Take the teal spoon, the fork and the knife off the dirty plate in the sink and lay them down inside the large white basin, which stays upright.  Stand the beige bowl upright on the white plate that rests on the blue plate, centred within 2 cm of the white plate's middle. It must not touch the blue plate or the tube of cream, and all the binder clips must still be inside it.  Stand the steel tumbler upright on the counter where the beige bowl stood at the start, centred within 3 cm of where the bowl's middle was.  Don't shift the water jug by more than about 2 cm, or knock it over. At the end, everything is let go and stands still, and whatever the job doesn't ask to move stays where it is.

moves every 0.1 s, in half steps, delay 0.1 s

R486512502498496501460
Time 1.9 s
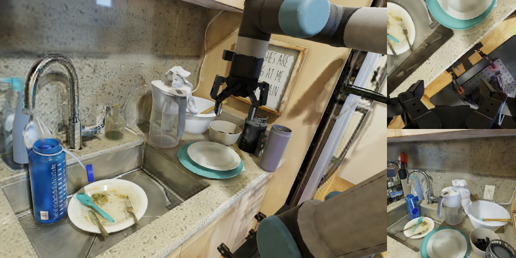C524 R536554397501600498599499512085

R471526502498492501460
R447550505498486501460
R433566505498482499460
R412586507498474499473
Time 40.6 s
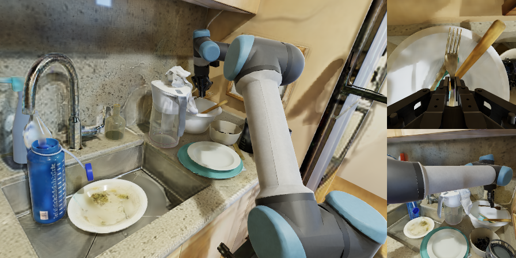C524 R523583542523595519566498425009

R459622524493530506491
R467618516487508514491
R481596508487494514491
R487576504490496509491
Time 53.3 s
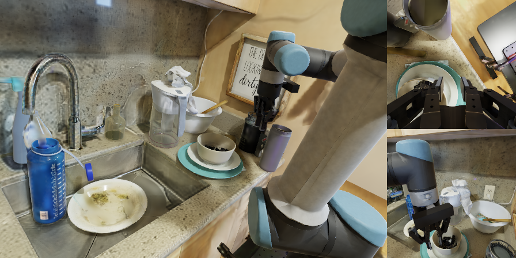C524 R579570444511599507529503404027

R628460538495462476500
R604480534497462476500
R587494533498466478500
R554514522500480485500
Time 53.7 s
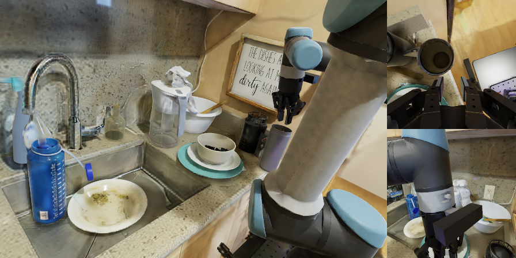C524 R598566450524597508549495413027

R536526515500488492500
R514522504
R507510502
hold
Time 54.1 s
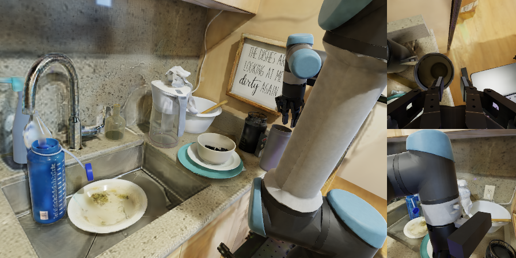C524 R603569452526596510554494416027

hold
R507518502
R513536502
R518554503
R518556503
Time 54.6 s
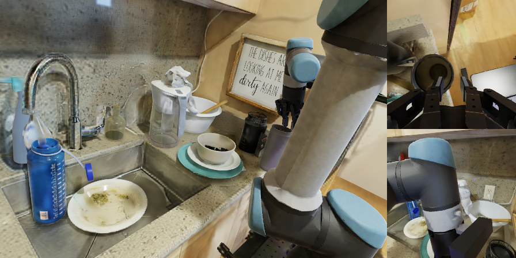C524 R605574453527596509553493416027

R512550505
R509540504
R505520503
R502510501
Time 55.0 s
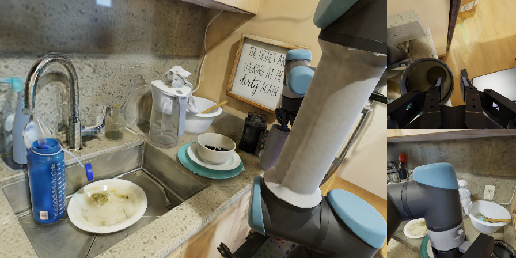C524 R607581453527596509553493416027

hold
hold
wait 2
R498500501500500500472
R500500500500500500472
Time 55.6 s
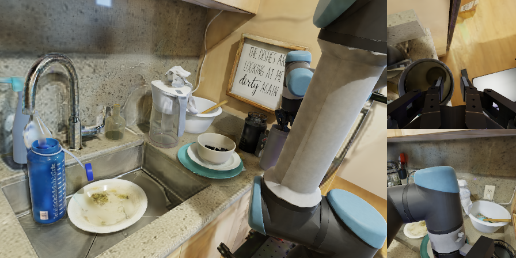C524 R607582453527596509553493416027

R500498500500500500473
R500498500500500500488
R500498500500500500492
R500498500500500500492
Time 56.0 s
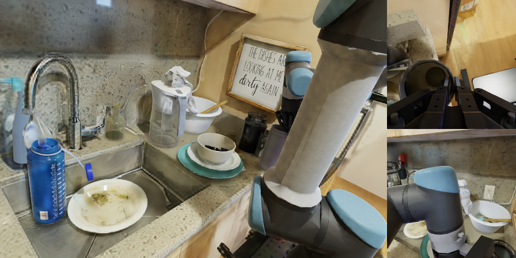C524 R607582453527596509553493416008

R500498500500500500492
hold
R495482506
R490468509
R487456514
R489458512
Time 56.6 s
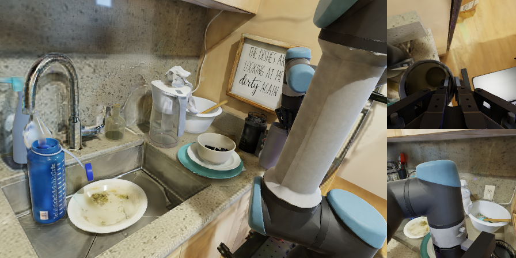C524 R605578454526596509553493416008

R494470508
R497484505
R501494502
R501496502
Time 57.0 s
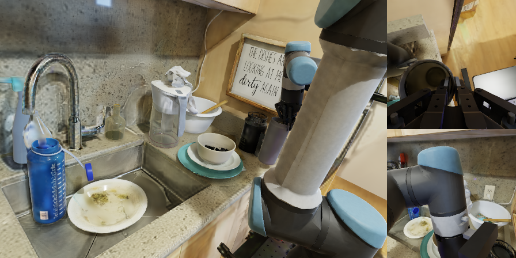C524 R604574455526596509553493416008

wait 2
R484494503502496499492
R468492505502490499492
R442488515504486501492
R428486523505484503492
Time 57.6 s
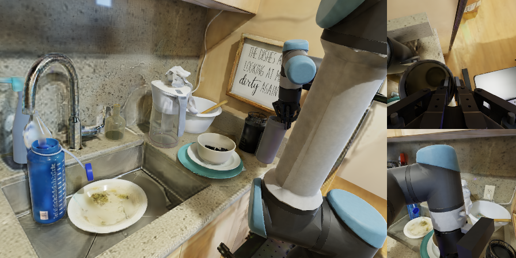C524 R600573456526596511557494418008

R414484540506484505492
R410486549506486505492
R412488563504492505492
R418492568504496505492
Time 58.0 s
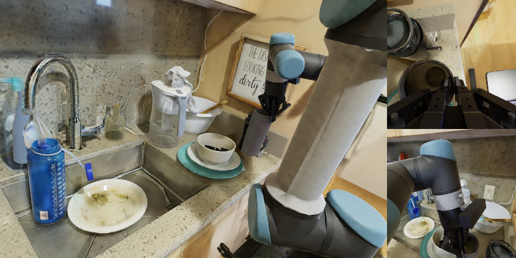C524 R584571464523596516564498423008

R427496578
R430500581499502504492
R438506589497506503492
R445512591495510504492
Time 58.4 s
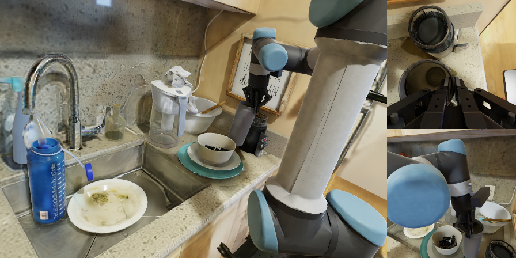C524 R572570478520597516563500423008

R454524591494512500492
R458528591493514496492
R467538578494512493492
R473540566496512493492
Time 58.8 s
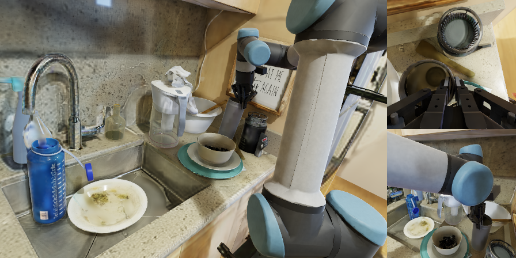C524 R564574495523597511557496418008

R485540540498508494492
R491534526499506496492
R497530511
R498524507
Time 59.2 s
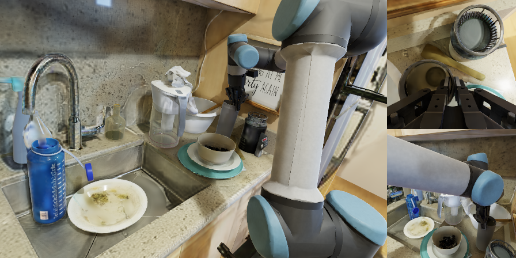C524 R562579500526596509553494416008

R499516502
R498510501
R500508500
R500508500
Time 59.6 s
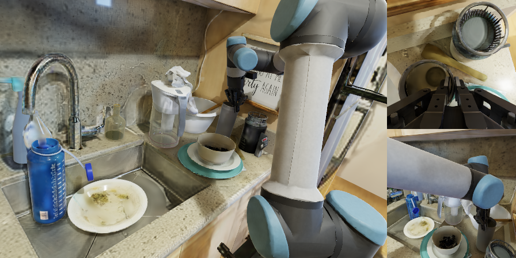C524 R562581501526596510553494416008

R500506500
R500506500
R500506500
hold
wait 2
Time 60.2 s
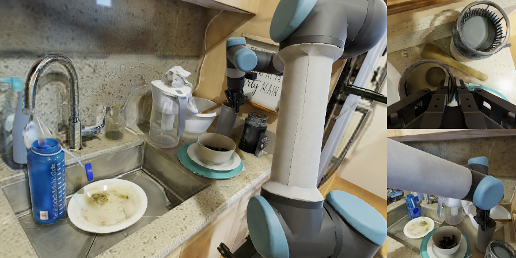C524 R562581501526596509553494416008

hold
R499500498499500498540
R499500498499500498540
R499500498500500500540
R500498500500500500536
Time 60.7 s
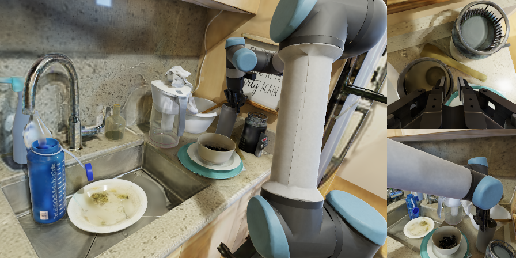C524 R562581500527596509553493416030

R500498500500500500525
R500496500500500500513
R496482499
R491464496
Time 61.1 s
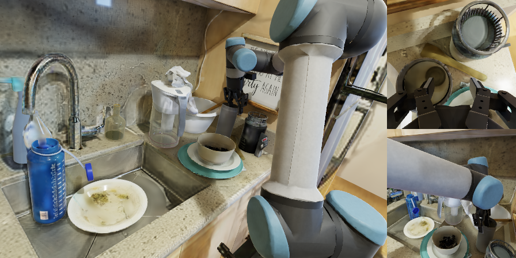C524 R562581500526596509553493416055

R487442491
R484432488
R490436467
R499446448
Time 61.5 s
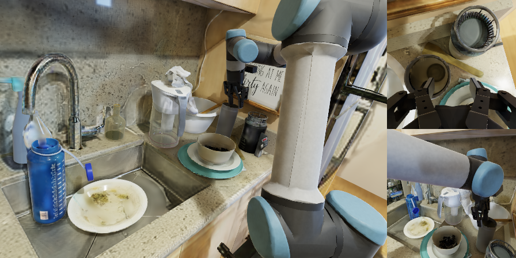C524 R559572498526596509553493416055

R512462421
R517470410
R516480420
R514482442
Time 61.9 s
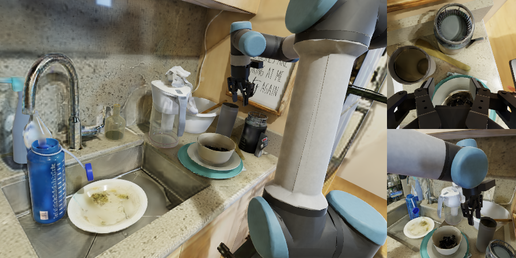C524 R562566483526596509553493416055

R509490472
R504494486
R501496498
hold
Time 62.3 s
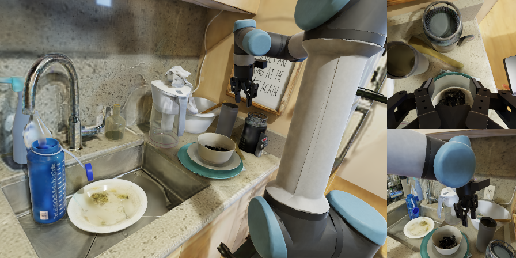C524 R563565480526596509553493416055

hold
hold
hold
hold
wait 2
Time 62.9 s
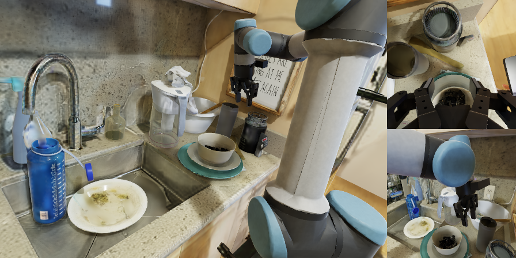C524 R563565480526596509553494416055

hold
hold
hold
hold
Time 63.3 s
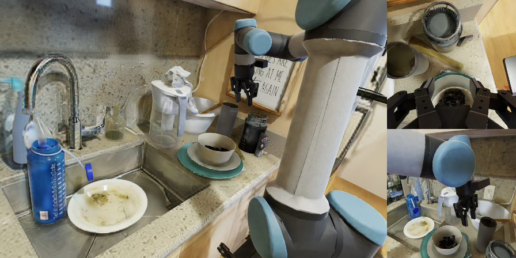C524 R563565480526596509553494416055

hold
hold
hold
hold
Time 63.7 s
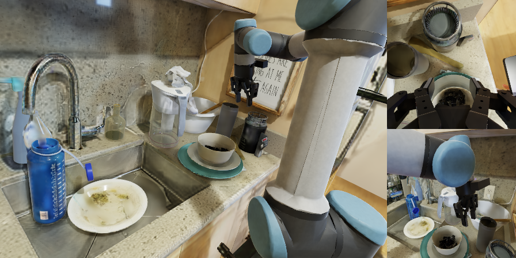C524 R563565480526596509553494416055

hold
hold
hold
hold
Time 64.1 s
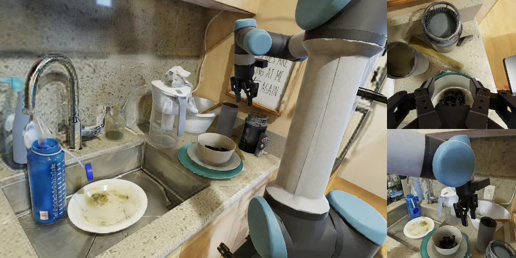C524 R563565480526596509553494416055

done
